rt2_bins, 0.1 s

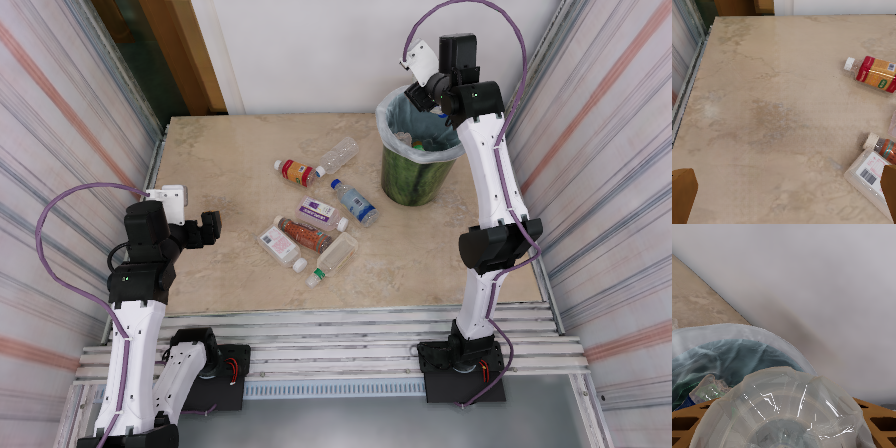R 527 -212 390, 84 10 -53, 42 -73 53, 52. L 257 313 264, 82 3 -57, 4 -100 0, 92. Camera -161 -1 969, 49 -1 -87, -2 -100 0

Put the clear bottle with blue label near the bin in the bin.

0 130 124 116 131 136 122 222 128 128 128 128 128 128 0
